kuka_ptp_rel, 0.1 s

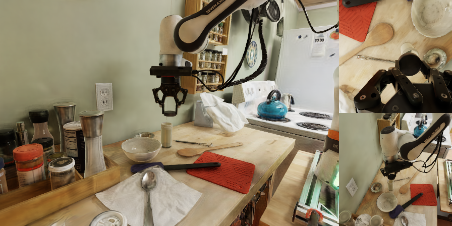R joints 18 13 7 -116 -3 129 81, 532 245 153, -2 -1 -100, 82 57 -2, 50. Camera 54 763 317, 66 -71 -23, -73 -69 4

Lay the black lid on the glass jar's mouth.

PTP_REL {A1 -0.01, A2 -0.07, A3 0.00, A4 -0.06, A5 0.00, A6 -0.01, A7 -0.01}
GRIP(10.1)
